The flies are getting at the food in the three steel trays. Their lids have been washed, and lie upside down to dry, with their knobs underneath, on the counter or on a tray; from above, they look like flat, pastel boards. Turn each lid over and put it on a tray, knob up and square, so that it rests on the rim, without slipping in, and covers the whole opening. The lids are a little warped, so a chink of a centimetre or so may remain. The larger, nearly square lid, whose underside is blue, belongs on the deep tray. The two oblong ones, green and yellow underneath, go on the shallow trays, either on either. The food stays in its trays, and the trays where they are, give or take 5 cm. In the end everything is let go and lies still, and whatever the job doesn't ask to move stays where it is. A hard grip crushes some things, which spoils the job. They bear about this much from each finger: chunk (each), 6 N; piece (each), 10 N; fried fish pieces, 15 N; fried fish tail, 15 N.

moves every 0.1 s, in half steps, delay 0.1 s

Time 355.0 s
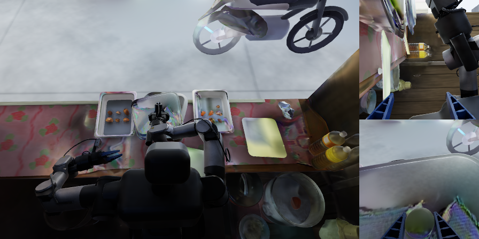C561 R479781424503547588600500497032e537722355 L425779349596500529500400499060e368736284

R535522505501540498490
R524518500500530500490
R517514497500522500490
R509508497500510500490
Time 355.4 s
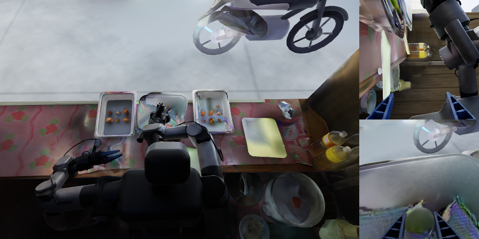C561 R485784424523546586597500474032e528727353 L425779349596500529500400499060e368736284

R502504497
hold
hold
hold
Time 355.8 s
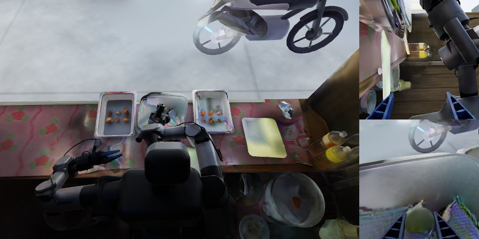C561 R485784424524546585596500473032e527728353 L425779349596500529500400499060e368736284

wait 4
R500510500
R501518498
R498524496
R497526498
R497520498
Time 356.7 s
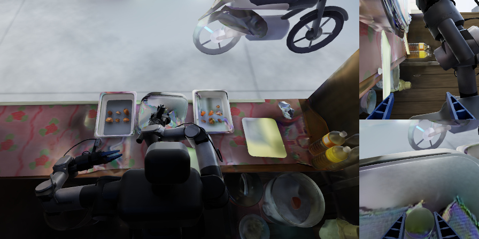C561 R486789424524546585596500473032e527730352 L425779349596500529500400499060e368736284

R498512499
R497506501502500501514
R498502499502500501513
R497502498500498500511
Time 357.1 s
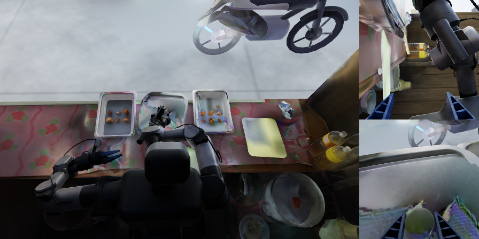C561 R486790424524546586596500473038e526731352 L425779349596500529500400499060e368736284

R498504496
R499504497
R499504497
hold
